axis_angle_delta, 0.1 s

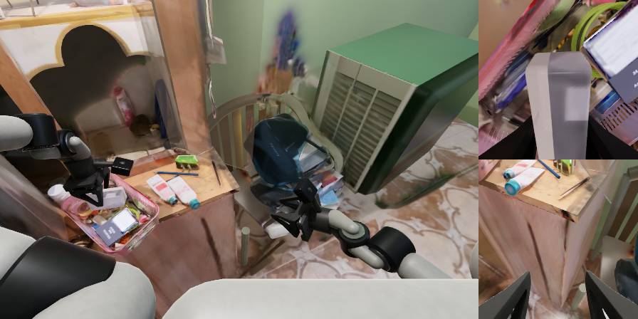R 400 -39 46, 49 77 -40, 84 -53 0, 49. L 424 429 63, -15 -6 -99, -98 -14 16, 37. Base. Camera 66 61 578, 69 1 -72, 0 -100 -1

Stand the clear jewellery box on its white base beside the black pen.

right position: 0.0 0.0 0.0; rotation: 0.08 0.45 -0.89 0.1; gripper: 4.9
left position: -0.1 -1.0 2.9; rotation: 0.22 -0.98 0.01 6.2; gripper: 2.6
base: 0.0 0.0 0.0
